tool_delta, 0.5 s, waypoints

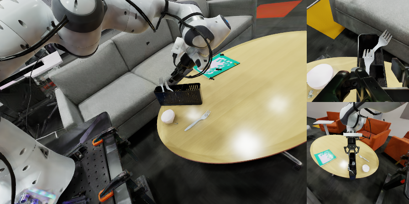R -49 436 713, -74 62 26, 31 -2 95, 48. Camera 618, -21 60 77, 94 33 0

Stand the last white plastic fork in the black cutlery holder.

R511453431517465468501
